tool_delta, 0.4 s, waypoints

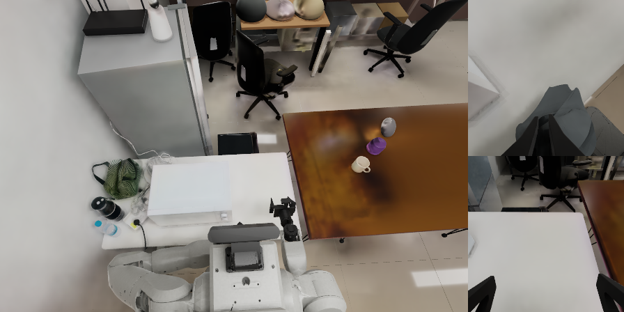R 247 1226 415, -8 38 92, 100 1 8, 89. L 24 1345 263, 40 75 52, 78 2 -63, 9. Camera 1490, 0 87 49, 100 0 0

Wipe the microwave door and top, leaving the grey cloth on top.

L446468468503507496491
